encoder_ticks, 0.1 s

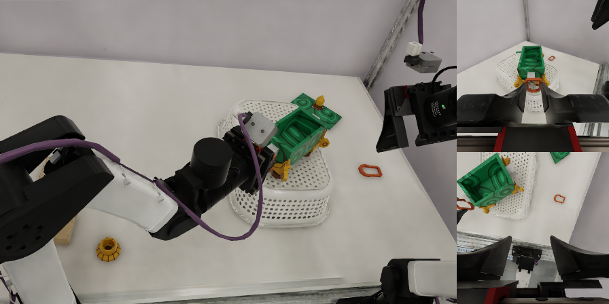R joints -5 61 80 -74 -9 -12, 219 -300 267, 56 11 -82, 18 -98 0, 90. L joints -59 87 34 53 -9 1, 249 -63 186, 63 -77 1, -77 -63 0, 34. Camera -249 190 731, 66 -24 -71, -15 -97 19
1992,2746,2955,1208,1945,1911,90,1372,3040,2433,2656,1948,2056,34

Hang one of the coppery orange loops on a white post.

1992,2746,2955,1208,1945,1911,91,1390,3060,2453,2643,1978,2065,0
